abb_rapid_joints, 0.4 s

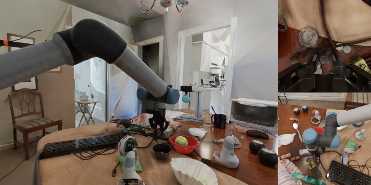R joints -182 -28 59 -121 -90 164, 813 112 37, 0 0 -100, -25 97 0, 28. Camera 187 -405 354, 67 74 -9, 74 -67 2
MoveAbsJ [-181.6,-27.9,59.2,-121.2,-90.0,163.7], vmax, fine, tool0;
g_MoveTo 27.8;

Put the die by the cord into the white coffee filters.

MoveAbsJ [-181.6,-27.5,59.4,-121.8,-90.0,163.7], vmax, fine, tool0;
g_MoveTo 27.5;
